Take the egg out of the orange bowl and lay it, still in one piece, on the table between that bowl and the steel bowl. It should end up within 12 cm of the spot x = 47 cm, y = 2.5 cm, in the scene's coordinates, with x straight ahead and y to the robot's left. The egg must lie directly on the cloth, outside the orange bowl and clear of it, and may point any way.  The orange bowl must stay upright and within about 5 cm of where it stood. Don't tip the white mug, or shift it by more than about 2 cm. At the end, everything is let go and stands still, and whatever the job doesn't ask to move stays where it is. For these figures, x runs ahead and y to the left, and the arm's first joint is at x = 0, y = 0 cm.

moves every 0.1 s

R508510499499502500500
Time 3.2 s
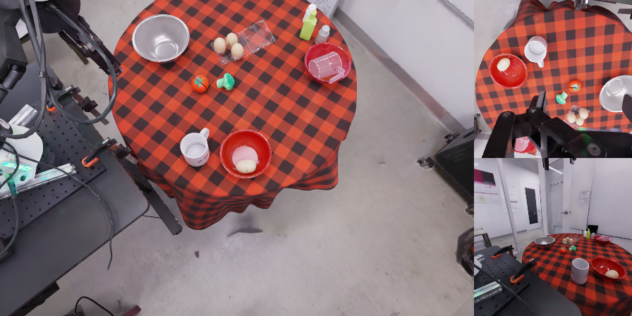C573 R445601329506599512428496569088e329517285

R516520498498504500500
R525531496497507500493
R530539494495508500493
R531540493495509500494
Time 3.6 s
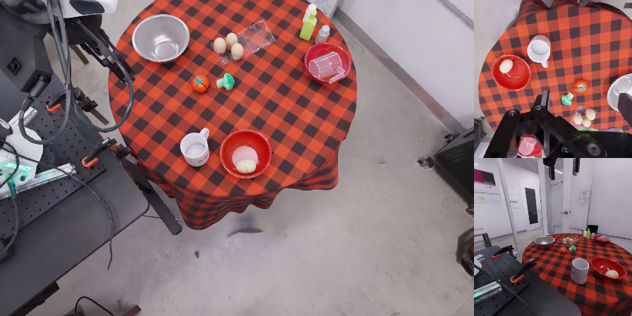C573 R449607329507599511430497572081e334514287

R533541491494509499495
R534541491493510499494
R535541490493510499494
R529532491494509499500
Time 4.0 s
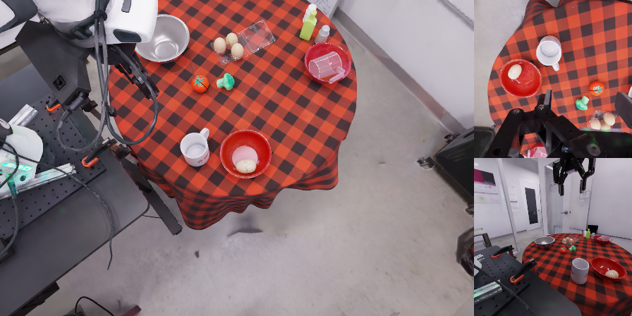C573 R458621328508599506437500578076e347509295

R531531490494509499495
R534531490493510499495
R538533489493510499500
R533528490493508499500
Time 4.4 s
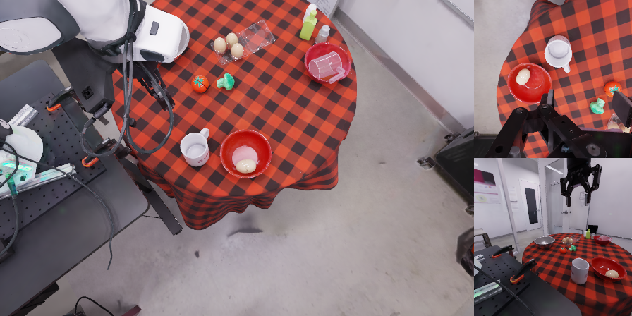C573 R463629327509600502443503582071e357507301

R534530490493509499494
R536532491493510499494
R539535491492511499500
R534529491493508499500
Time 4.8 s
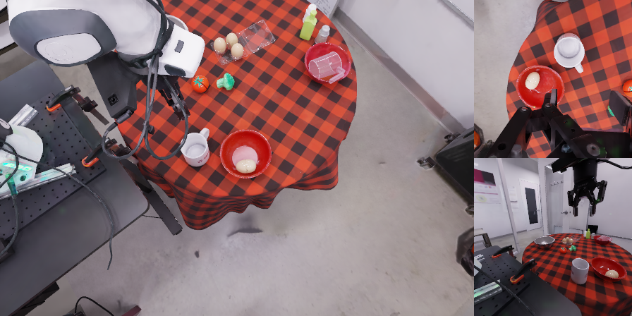C573 R471640325508600496452508587064e371508309

R535532491493509499500
R536533492493509499500
R539536492493510499500
R534530493494508499500
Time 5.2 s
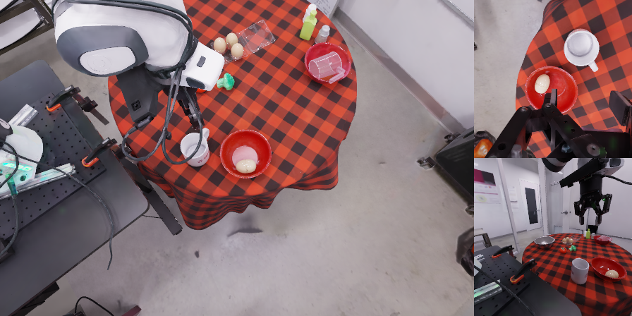C573 R479649324508599490459512590064e384511316

R535532494494509499500
R536534494494510499500
R538537495494511498500
R533532496495509499500
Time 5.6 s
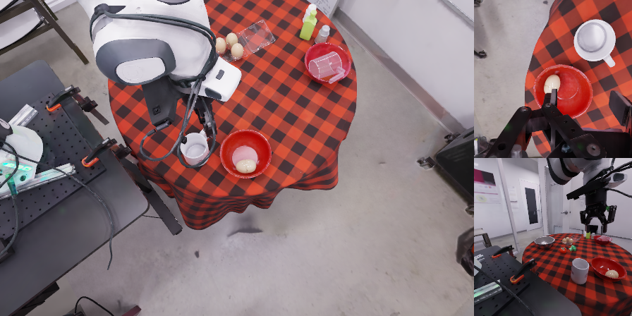C573 R486658322507599484467517593065e395516322

R533534496495509499500
R534536496495510499500
R536539496495511498500
R532533497496509498500
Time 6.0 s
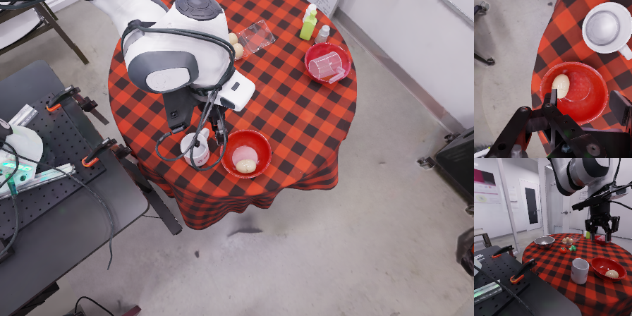C573 R492667320506598480474521594065e404523328

R531536496496509498500
R531539495496509498500
R533542494495510498500
R529535494496508498500
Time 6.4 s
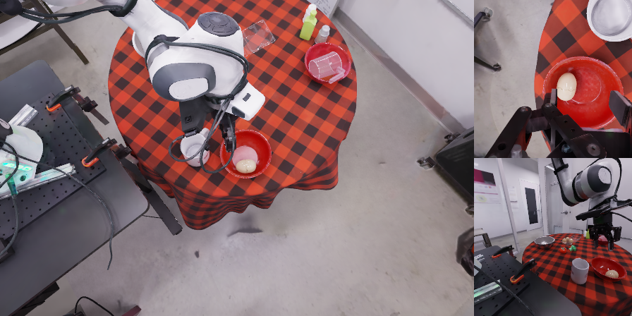C573 R497677319504597475481525595065e413531333

R527535493496508498500
R524533493497508498500
R522530493497507498500
R521527493497506499500
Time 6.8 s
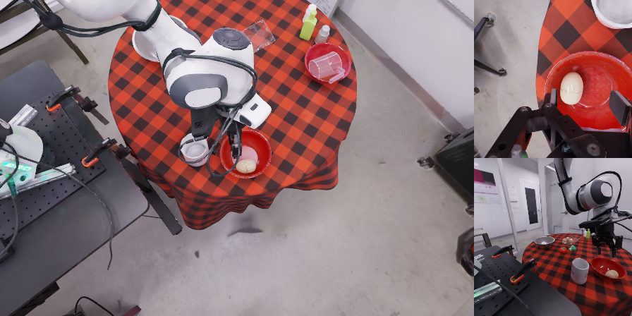C573 R502688317503596471487529595065e420541337

R519521494498505499500
R516518495499505499500
R513514495499505499500
R511512496499504499500
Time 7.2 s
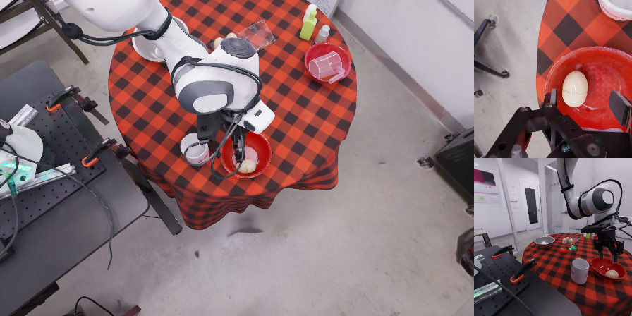C573 R504693316502595469490531595065e423546338

R509511496499504499500
R509511497499504499500
R508511496500504499500
R509510497500504499500
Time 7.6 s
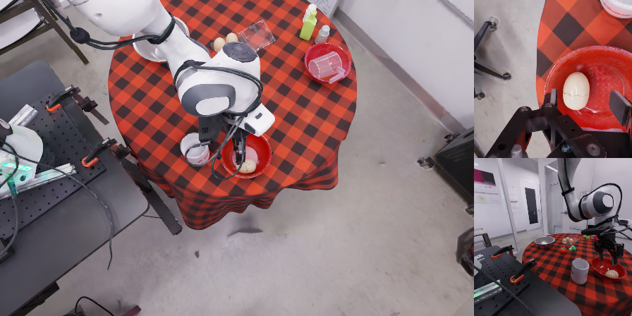C573 R505696315502595468492532594065e425549339

R508507497500503499500
R508504498
R508502499
R507501499
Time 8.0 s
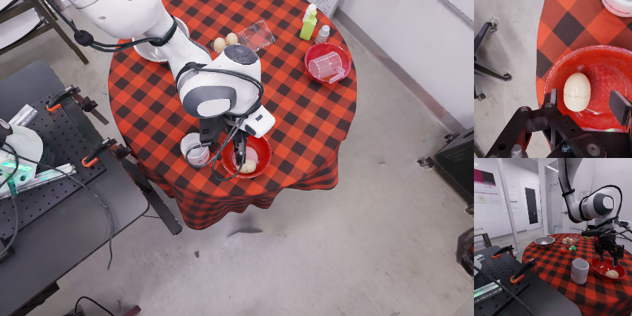C573 R505697315502595468493532594065e425550339

R507501499
R506501499
R504501499
R502501500
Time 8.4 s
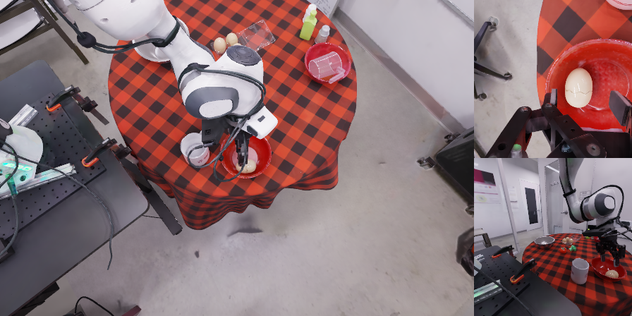C573 R507697314502595468494532595065e426551339

hold
hold
R498500501
R498500501
R498500501
R498500501
R498500501
R498500501
R498499500
R498499500
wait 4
R506506501
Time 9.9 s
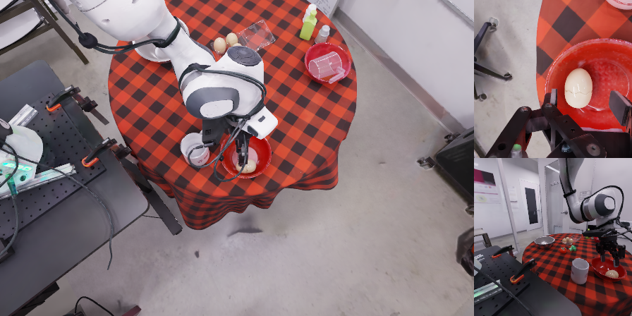C573 R507698315502595468494532595065e426552339

R513513501
R516523500
R518532498500501500500
R515537494
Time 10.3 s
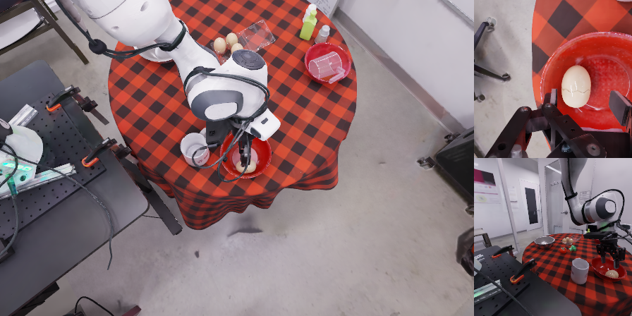C573 R509701315501595469495531595065e428555339

R512540491
R510536491
R510532491
R510524494
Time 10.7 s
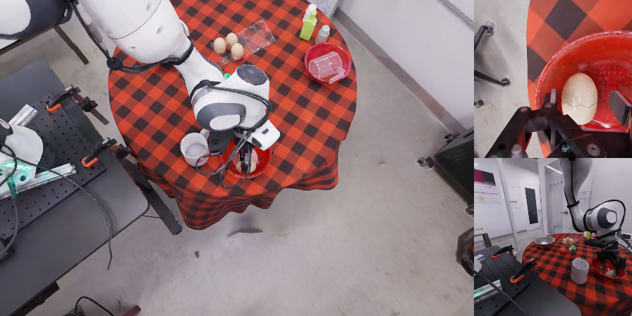C573 R509711312499595468496532595065e432563338

R511518496500499497500
R508512499501499497500
R505508500501499497500
R505505500501499497500
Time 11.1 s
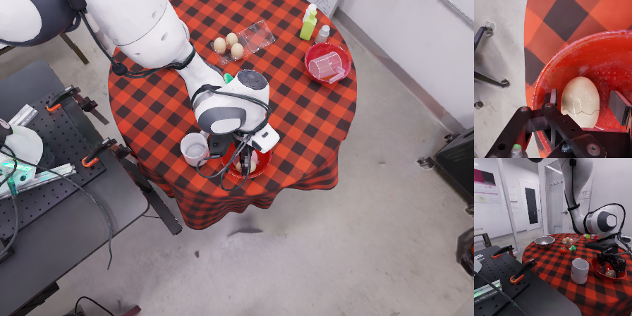C573 R509714311498595467496532594065e433566338

R506504500501499496500
R506504500501499496500
R505504500501499497500
R505504499501499497500
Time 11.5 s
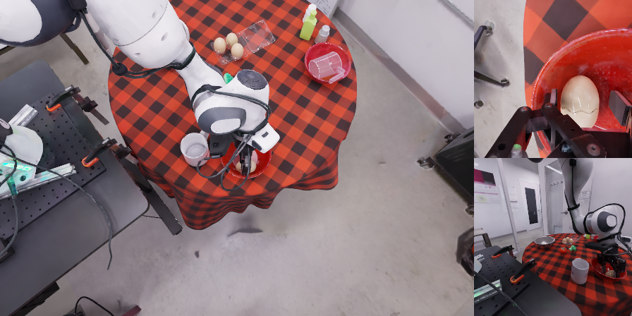C573 R509714311499595468496532595065e433566338

R504504499501499497500
R503504499
R501503499
R500501500500499499460
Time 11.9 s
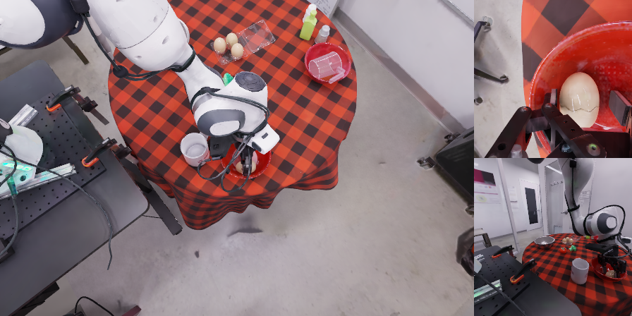C573 R511715311502595468496532595063e433567337

R499500500500500500460
R499499500500500500460
R499499500500500500460
R499499500500500500460
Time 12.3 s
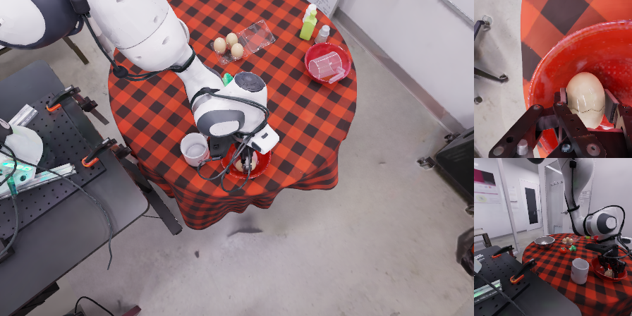C573 R511715311502595468496532595045e433567337

R499499500500500500460
R499499500500500500460
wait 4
R499493502
R499488503
R498476507
R498464511
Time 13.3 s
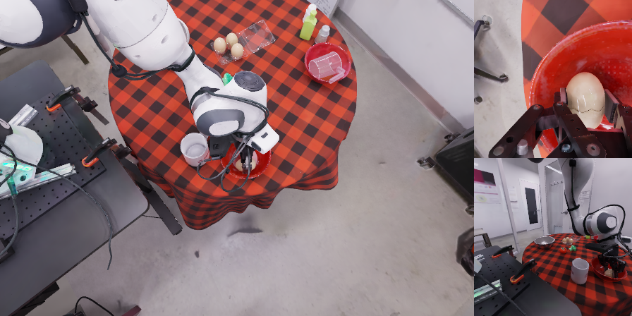C573 R511715311502595469496531595045e433566337

R498451516
R496442517
R493445514498500503490
R491452511498500503490
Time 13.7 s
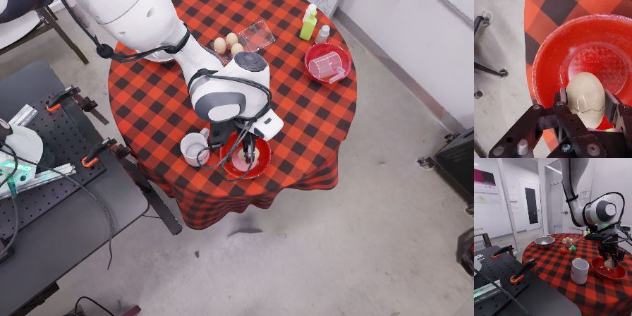C573 R513701317504595470496530595045e429557339

R491467505498500503490
R491480500497500503490
R492489497497500503490
R494493496497500503490
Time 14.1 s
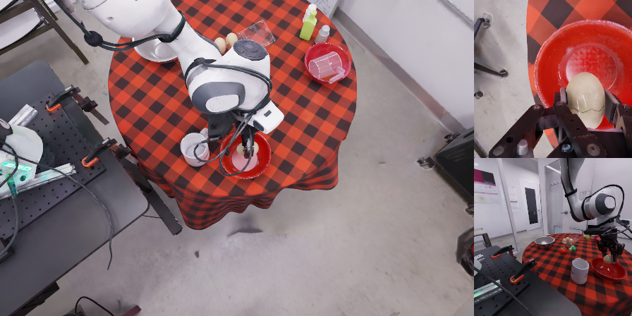C573 R511696319504596471496529595045e426552339

R495493496497500502490
R497492497497500502490
R498492498497500502490
R499493499
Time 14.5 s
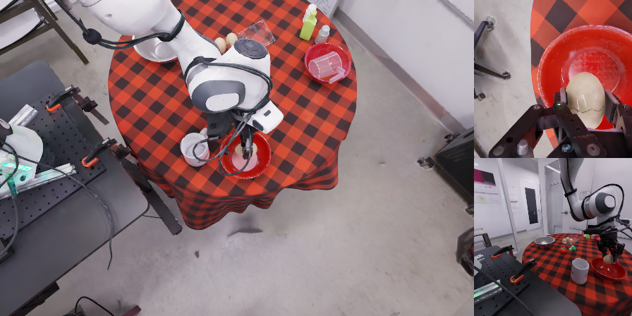C573 R510696318502595469496531595045e426552340

R500495500
R501498500
hold
R501502499
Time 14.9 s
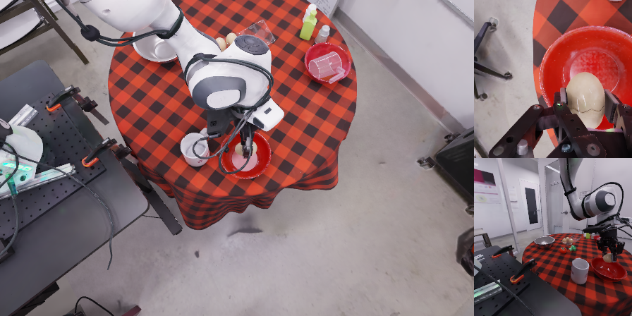C573 R510694318501595468496532595045e425551340

R501502499
R501502500
R501502500
R501502500
R501502500
R501502500
R501502500
R501502500
R501502500
R501502500
R501502500
R501502500
R502502500
R502501500
R502501500
R494498508502500499490
R485495516503500499490
R474492526505500500490
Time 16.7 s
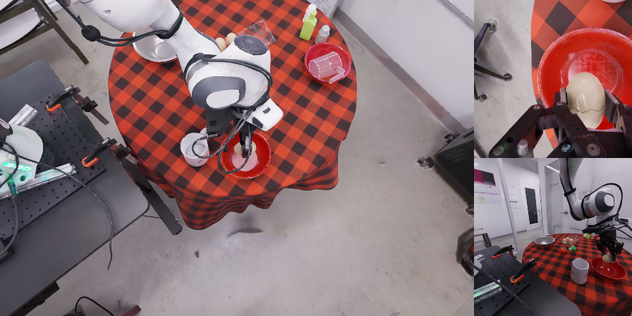C573 R509695319501595468496532595045e425551340

R464488533506500499490
R461485533506500499490
R457483534507500499490
R455483534508500499490
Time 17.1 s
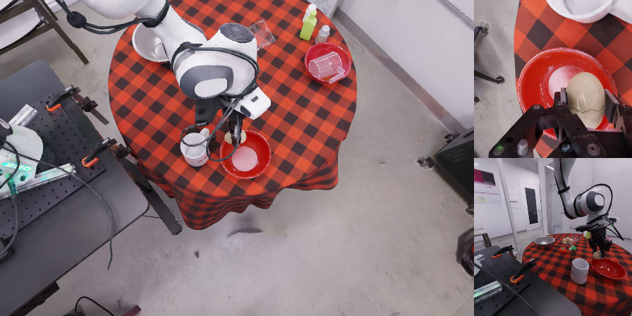C573 R501694329501596471495529596045e422546342

R453483535509500499490
R459485528508501499490
R458486528508501499490
R457488530508501499490
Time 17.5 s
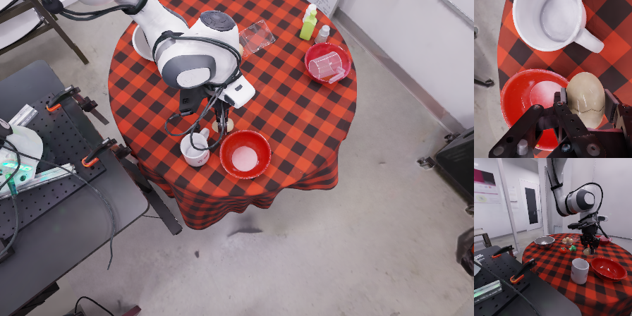C573 R492692337501597477494523597045e417541342

R454489533509501499490
R460489528508501499490
R460489528508502499490
R459489528508502499490
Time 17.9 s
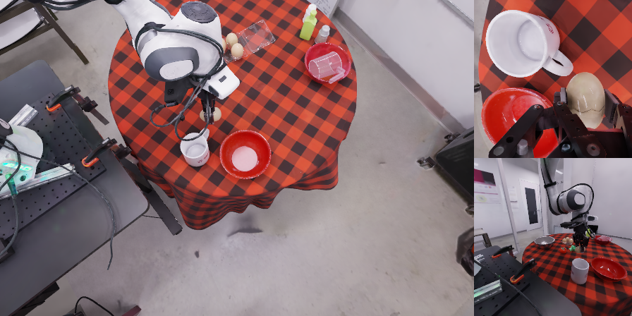C573 R482692346500598482494518598045e413537343

R456490531508502499490
R462490525507501499490
R461490526507501499490
R460490527508502499490
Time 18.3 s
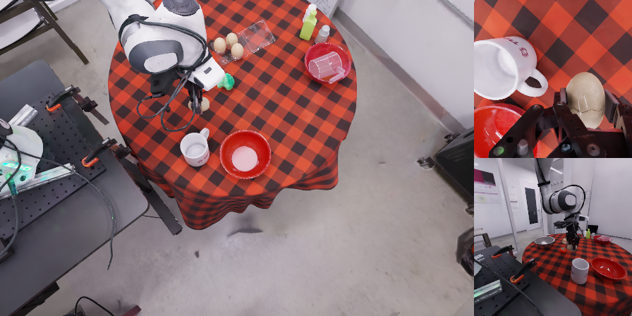C573 R474692354500599487494513599045e411534343

R456490529508502499490
R462490524507502498490
R462492523506501498490
R461495524506501498490
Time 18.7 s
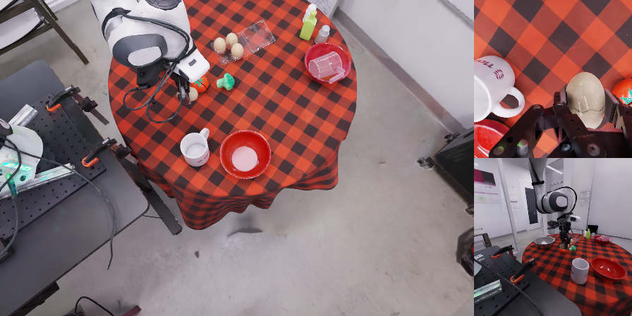C573 R464693364500600494494506600045e408532344

R458498527506502499490
R465497521505502499490
R469507517504502499490
R473517514503502498490
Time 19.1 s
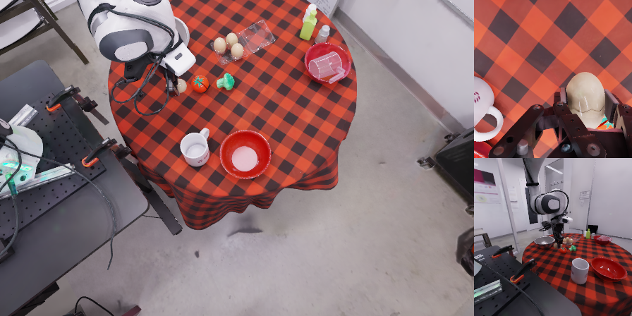C573 R455695372499600498494502600045e407532346

R474527513502502498490
R479527509
R485535505
R492540502
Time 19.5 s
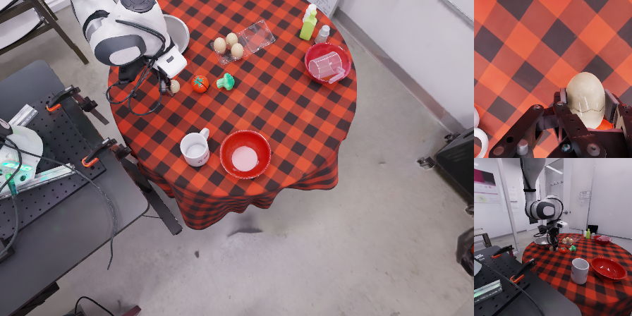C573 R448703375499600499494501600045e409537350

R498533501
R501532501
R503529501
R504523501
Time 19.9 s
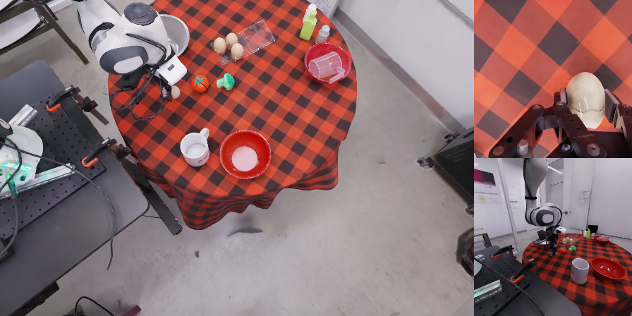C573 R447712375499600498494502600045e413544353

R504518500
R504511500
R503506499
R503502499
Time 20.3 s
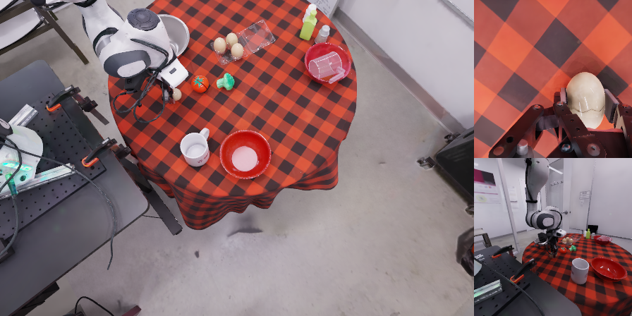C573 R447715376499600498494502600045e415548354

R502500499
R502500499
R501500498
R501500498500501499518
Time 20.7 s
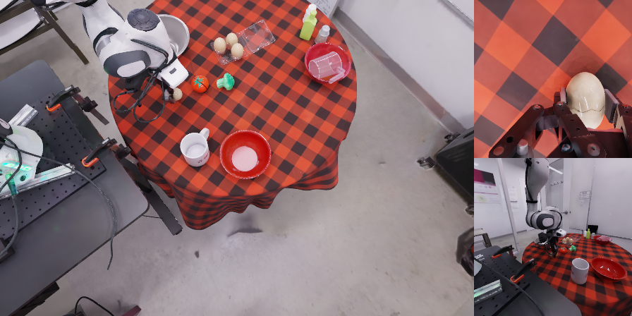C573 R448715376500600499496501600045e415548354

R500500497500500499518
R499500498500499499518
R499499498500498499511
R498499498
